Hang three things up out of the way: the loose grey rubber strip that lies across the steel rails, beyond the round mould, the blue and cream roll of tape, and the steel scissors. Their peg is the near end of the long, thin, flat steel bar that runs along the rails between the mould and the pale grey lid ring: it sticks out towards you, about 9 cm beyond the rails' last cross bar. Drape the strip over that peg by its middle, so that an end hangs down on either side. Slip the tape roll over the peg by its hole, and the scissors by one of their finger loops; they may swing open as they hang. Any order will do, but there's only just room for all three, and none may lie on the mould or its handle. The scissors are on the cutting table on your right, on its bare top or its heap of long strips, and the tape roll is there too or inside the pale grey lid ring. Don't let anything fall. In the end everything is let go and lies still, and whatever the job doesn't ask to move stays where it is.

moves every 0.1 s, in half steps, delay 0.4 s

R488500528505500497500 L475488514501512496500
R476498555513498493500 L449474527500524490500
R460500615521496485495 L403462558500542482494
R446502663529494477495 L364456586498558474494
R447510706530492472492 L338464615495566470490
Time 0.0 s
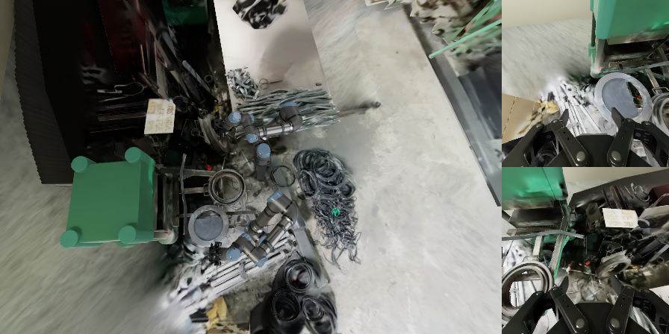C573 R433941453451587500497498600087 L435940229449586498499502600088

R449516734529492468490 L323474637493570469490
R466526751525490467494 L322492660491570471493
R480534760521490466495 L328508675489568472494
R501542761517490467495 L341524688488564474495
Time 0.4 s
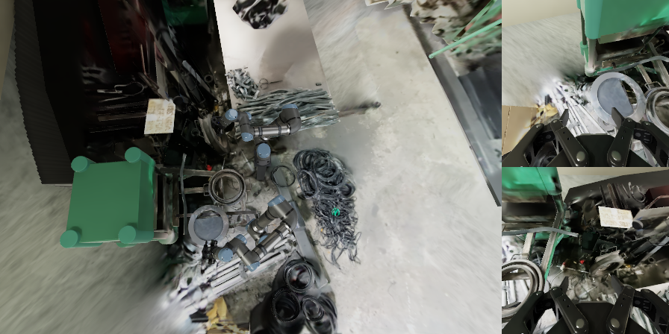C573 R429941464455589506496491599085 L426936234455589505514502599085

R517546761512490466500 L352536698488562476495
R537552758507490470500 L371546708487558479495
R553558755505490470500 L383554715487556480495
R572562748502490473500 L401562721486554483495
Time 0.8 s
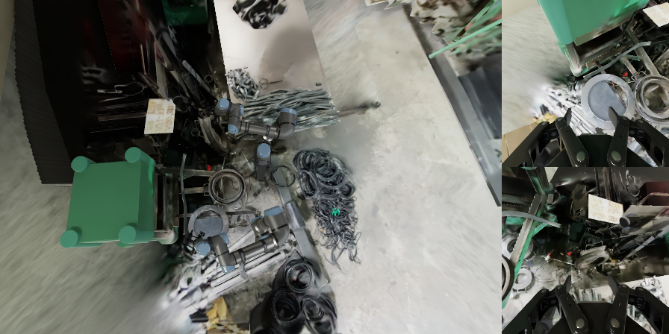C573 R424943489466593515491481598078 L407934249467594512538501592078

R585566743498490474500 L414568724486552485495
R603570734496490476494 L431576726484550485495
R614574728495490479494 L444582729485548487500
R630576718493490481492 L452590728485546487500
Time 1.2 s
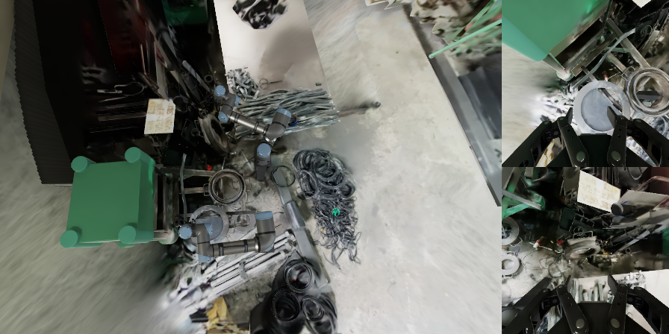C573 R426950523479596518483478596075 L388939275481597514563501578072

R641580711491490481490 L458598726485546489500
R653582702490492484500 L460610719485544489500
R662584694488492486500 L461620715486544491500
R670586686487494489500 L458624695486540493500
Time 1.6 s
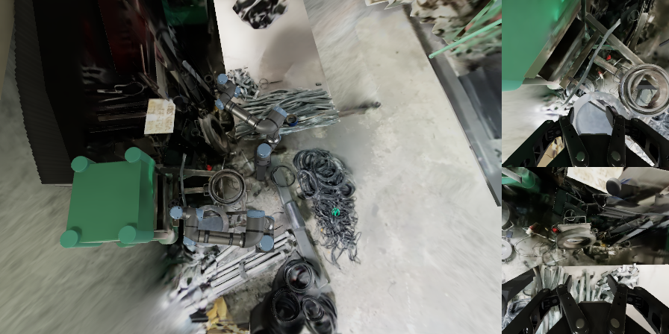C573 R436957548487598517478480595075 L380946299489599512576501565068

R676586678487494491500 L458626675488538495500
R683588670487494491500 L451630649491534496495
R688590665488496493500 L444634628491530496495
R690592658488498495500 L434638602493526498494
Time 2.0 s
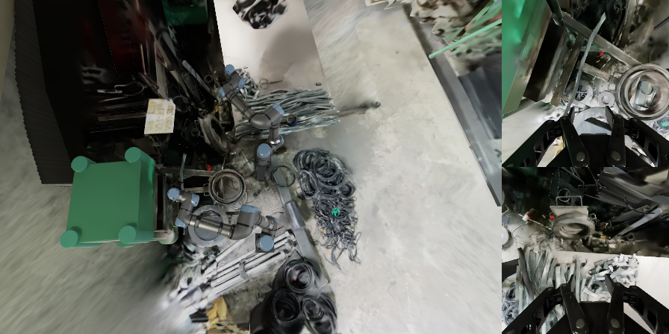C573 R455967576495599513472486595065 L373960329496600506588500547066

R691594652491498496500 L423642584493524498490
R683590637491500498500 L413646556496520499500
R674588625491502498500 L404646535498518499500
R665584615494502499500 L405636517498514499500
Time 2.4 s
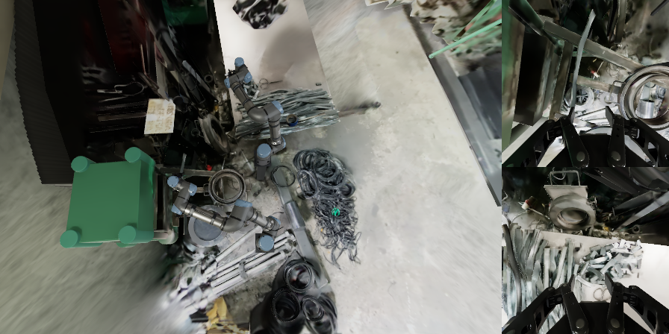C573 R476978597498600507470493595065 L368975347499600502594500534064

R661584607494504499500 L411624505500512500500
R658584602496504499495 L434590497500508500500
R657586598496506499495 L456560496
R656588594496506499495 L474534496
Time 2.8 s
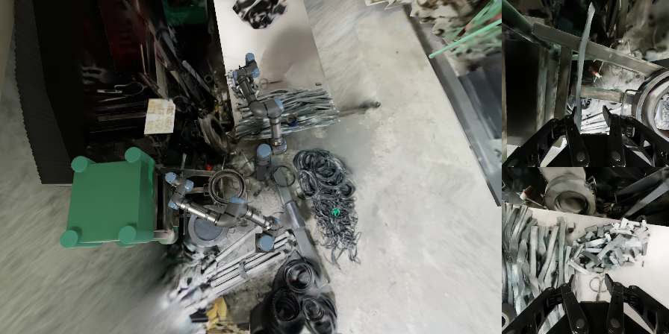C573 R495987613500600504469496595065 L359990355500600500596500527057

R656590592496508501490 L487516497
R655594590498510500500 L491508498
R654596586498510500500 L496504499
R653600583498512500500
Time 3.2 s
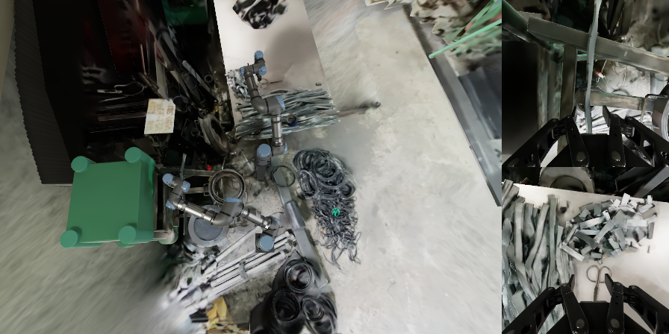C573 R516999627500600501471499596063 L350999356500600500598500522056

R655602580500512500504
R641596567500512500505
R627588556500512500505 L502496500
R592564540500508500505 L502496500
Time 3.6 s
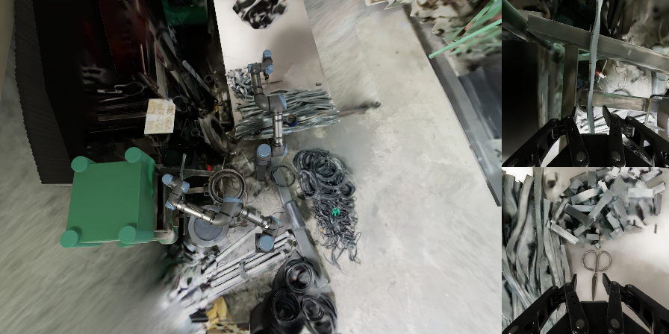C573 R535999638500600500475500597056 L348999356500600500598500521056

R559542525
R534524514
R518512506
R509506502
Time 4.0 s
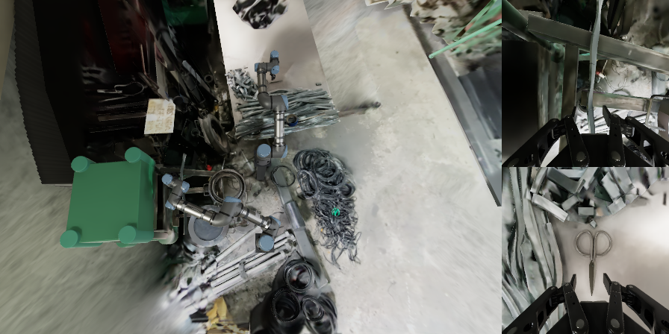C573 R552999646500600500479500598060 L348999356500600500598500521056

R504502501
hold
hold
hold
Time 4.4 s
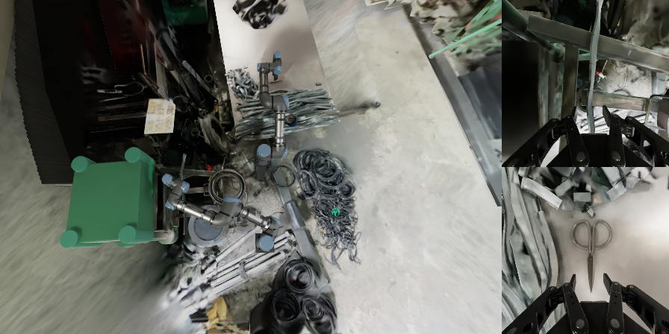C573 R557999649500600500481500598060 L348999356500600500598500521056

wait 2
R495528503500500500495 L501526504500504500500
R490556509500502500495 L504550507500508500500
R485590514500502500491 L504574509500512500491
R479614517500504500491 L507588513500514500491
R481608515500502500494 L507586511500512500490
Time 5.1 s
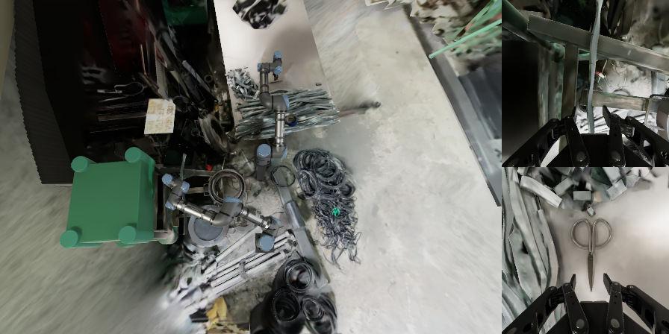C573 R557999649500600500481500598060 L348999355500600500598500521056

R484594510500502500495 L504578509500510500490
R489576507 L503570505500506500500
R493564504 L501564504
R494544501 L501550504
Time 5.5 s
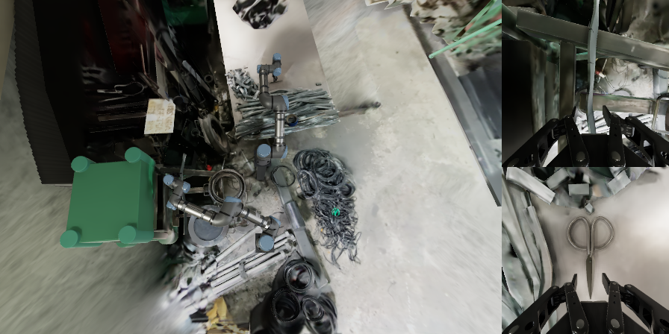C573 R556999650500600500482500598053 L349999356500600500598500518052

R496530501 L500536502
R496518501500500500460 L500522502500502500460
R498510500500500500460 L500512502500502500460
R498506500500500500460 L500508502500502500460
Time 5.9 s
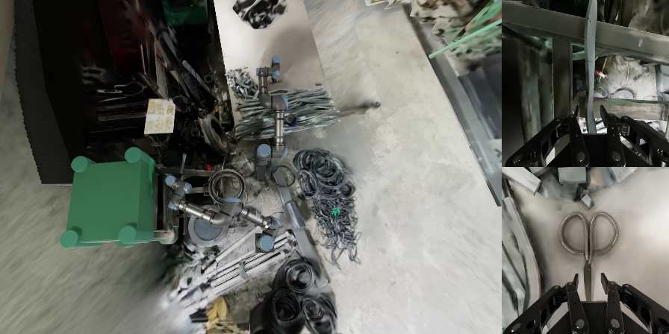C573 R555999651500600500482500598050 L349999357500600500599500515046

R498504499 L500506502
R498502499500500500464 L500504502500500500469
R498502499500500500473 L502504501500500500484
R498502499500500500473 L502504501500500500485
